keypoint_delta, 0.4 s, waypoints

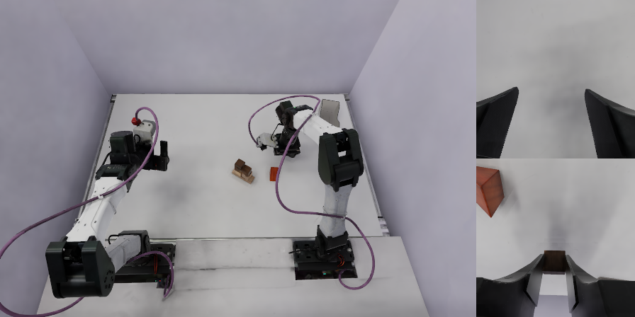R 236 887 566, -4 100 3, -12 -4 99, 29. L -273 786 477, 19 61 77, 98 -5 -20, 91. Camera 940, 2 86 52, 100 -3 0

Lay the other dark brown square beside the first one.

R503451456383465571399461513 L500500500500500500500500500
